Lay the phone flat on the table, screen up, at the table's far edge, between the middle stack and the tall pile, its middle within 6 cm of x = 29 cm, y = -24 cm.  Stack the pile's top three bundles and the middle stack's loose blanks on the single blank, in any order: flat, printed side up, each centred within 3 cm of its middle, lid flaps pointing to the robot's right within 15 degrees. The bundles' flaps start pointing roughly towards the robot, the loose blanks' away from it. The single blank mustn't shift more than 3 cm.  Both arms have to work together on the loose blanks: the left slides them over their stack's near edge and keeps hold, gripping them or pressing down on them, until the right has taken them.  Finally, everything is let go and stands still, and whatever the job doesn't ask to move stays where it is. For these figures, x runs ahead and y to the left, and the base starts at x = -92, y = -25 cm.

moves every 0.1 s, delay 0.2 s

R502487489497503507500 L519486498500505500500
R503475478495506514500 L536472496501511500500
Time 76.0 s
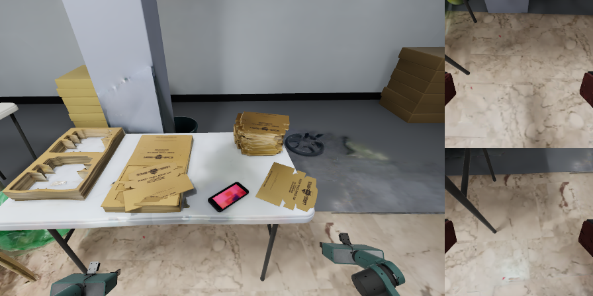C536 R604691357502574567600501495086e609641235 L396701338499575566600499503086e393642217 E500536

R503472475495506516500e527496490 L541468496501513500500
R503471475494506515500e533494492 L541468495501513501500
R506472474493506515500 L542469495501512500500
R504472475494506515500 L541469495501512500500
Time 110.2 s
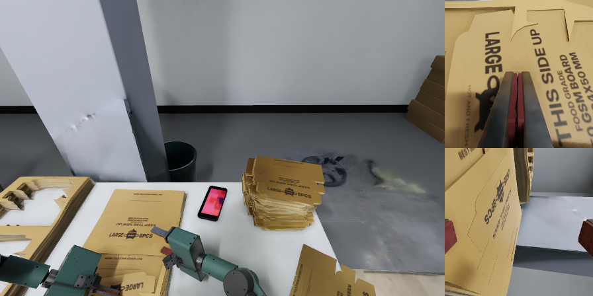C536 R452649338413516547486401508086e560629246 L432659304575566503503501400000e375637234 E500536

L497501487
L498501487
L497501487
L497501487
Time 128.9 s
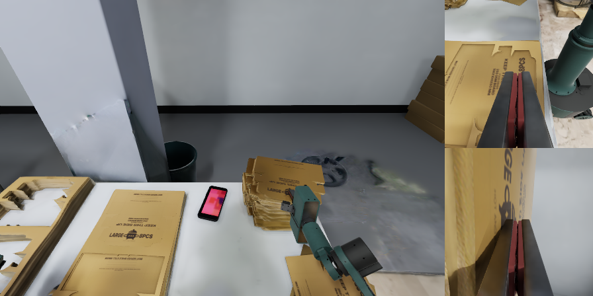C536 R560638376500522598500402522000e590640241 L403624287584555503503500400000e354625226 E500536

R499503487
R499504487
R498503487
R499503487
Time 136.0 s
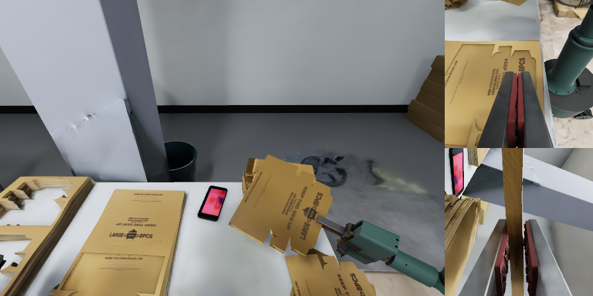C536 R566625336414492550491405470008e641629228 L403624287584555503503500400000e354625226 E500536

R523524477492488492492e508494505
R525523476491488492492e508495504
R526522475491489492492e507495505
R527520475491490492492e507495503
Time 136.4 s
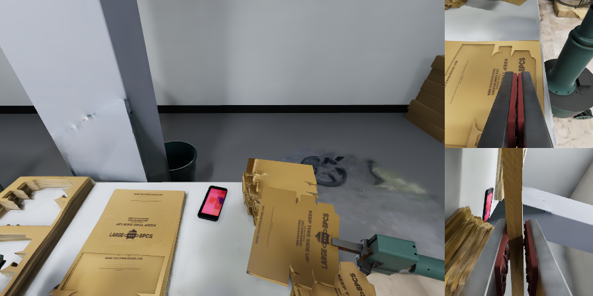C536 R576637324405511528483403480008e645626231 L403624287584555503503500400000e354625226 E500536

R527517476490491493492e507495504
R525514477490492494492e506495503
R523512479491493495492e505496503
R521509481492495496492e504497502
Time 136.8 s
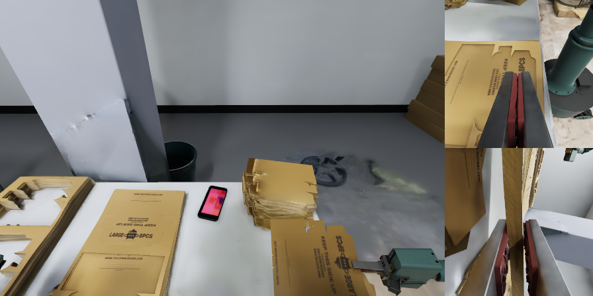C536 R588645313404524512475404492008e647624233 L403624287584555503503500400000e354625226 E500536

R518507483493496496492e504497501
R515505487495496497492e503497502
R511503491496497498492e502498502
R506502496e501499501
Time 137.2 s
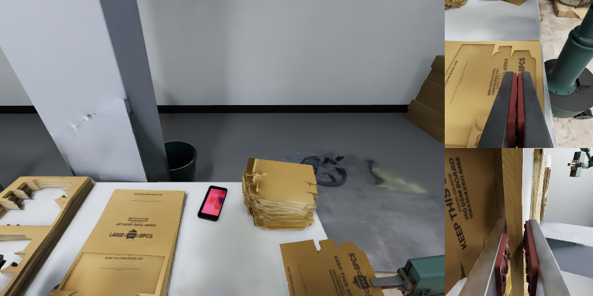C536 R596648306405530502470405499008e649623233 L403624287584555503503500400000e354625226 E500536

Re501500500
hold
hold
hold
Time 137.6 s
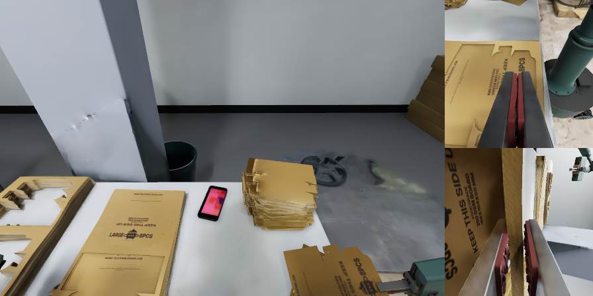C536 R597649304405531500469405501008e649623234 L403624287584555503503500400000e354625226 E500536

hold
R500505499
R500510498
R501511498500500498508
R501512499500500497500
R501512500500500494514
R501513500499500490512
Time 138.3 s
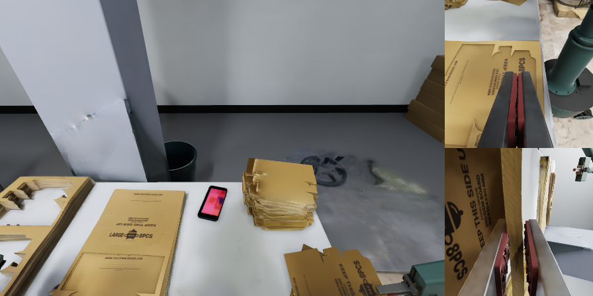C536 R598652304406533500467406500009e650623233 L403624287584555503503500400000e354625226 E500536

R501513500499500489519
R502512500500500489515
R503511500500500490518
R504510500500500491513
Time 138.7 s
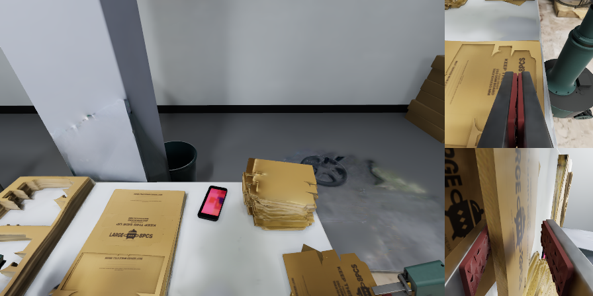C536 R598658304412547500453412501037e650622233 L403624287584555503503500400000e354625226 E500536

R507506500500500495500
R510503500
R512501500
R513500500
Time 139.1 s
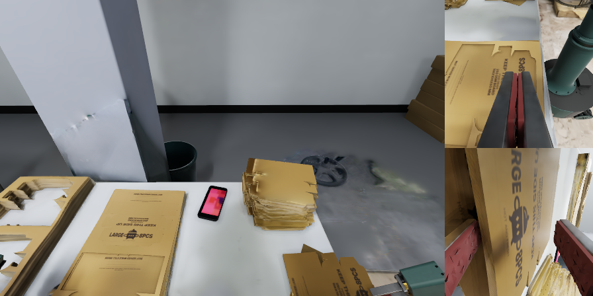C536 R600661304416554500446416501050e652621232 L403624287584555503503500400000e354625226 E500536

R511499501
R510498501500502500500
R500488506501508503490
R491480510502513506490
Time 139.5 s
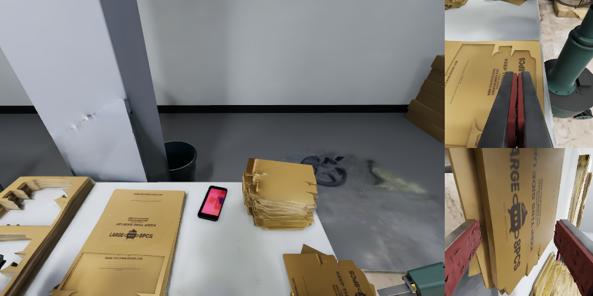C536 R605660304416554501446416501050e653620230 L403624287584555503503500400000e354625226 E500536

R488477511503515507486
R487476512503516507489
R487475512502516507485
R487476511502516507488
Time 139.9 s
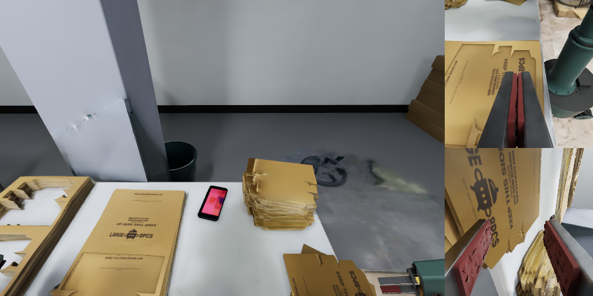C536 R601650310414545522456411509032e652621222 L403624287584555503503500400000e354625226 E500536

R487476512503516507485
R486476511503516508488
R487475512503516508485
R487475512502516507488
